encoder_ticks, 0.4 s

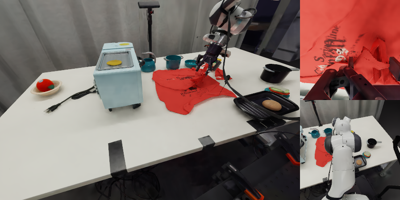R joints -24 54 0 -71 27 105 -137, 658 -173 61, -8 51 -85, -98 -19 -3, 61. Camera 159 382 404, 72 -30 -62, -41 -91 -3
1774,2659,2054,1242,2357,3243,489,61

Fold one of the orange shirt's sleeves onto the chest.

1775,2710,2045,1275,2344,3254,484,47
